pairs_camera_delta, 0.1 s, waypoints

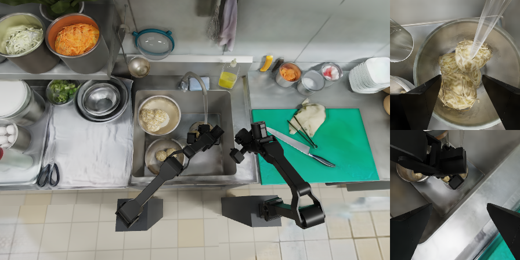R 207 64 1061, -39 -3 92, 68 -68 26, 86. L 38 41 1317, -13 -14 98, 99 5 14, 64. Camera 1403, 5 -30 -95

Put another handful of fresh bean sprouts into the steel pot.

R: position x=+0 y=+0 z=+0 rotation rx=+0.8 ry=-0.2 rz=-0.1 grip=+1 | L: position x=-5 y=-15 z=-43 rotation rx=-0.6 ry=+0.2 rz=+0.2 grip=+1
